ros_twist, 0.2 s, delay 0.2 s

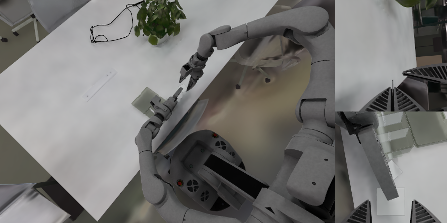R 514 -221 141, 8 30 -95, 97 -25 0, 60. L 520 -194 117, 10 -95 -29, -8 -30 95, 1. Camera 308 199 1093, 18 -23 -96, -78 -63 0

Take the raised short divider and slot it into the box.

right_twist: {linear: {x: -0.004, y: -0.005, z: 0.025}, angular: {x: 0.00, y: 0.00, z: 0.00}}
right_gripper: {position: 0.061}
left_twist: {linear: {x: 0.000, y: 0.000, z: 0.000}, angular: {x: 0.00, y: 0.00, z: 0.00}}
left_gripper: {position: 0.000}
